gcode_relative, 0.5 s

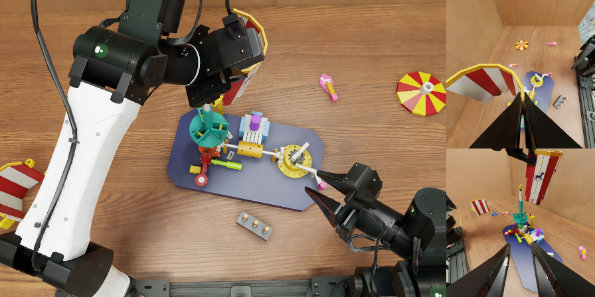R 183 -127 254, 62 72 -30, 76 -65 -1, 33. L 337 6 361, 24 -71 -66, -97 -21 -11, 4. Camera 30 36 886, 33 -1 -94, -2 -100 0

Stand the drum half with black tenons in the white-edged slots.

T1 G91 G1 X0.0 Y0.0 Z0.0 A0.0 B0.0 C0.0 S33.7
T2 G91 G1 X-29.7 Y10.7 Z-43.1 A-4.6 B2.4 C-4.4 S0.0
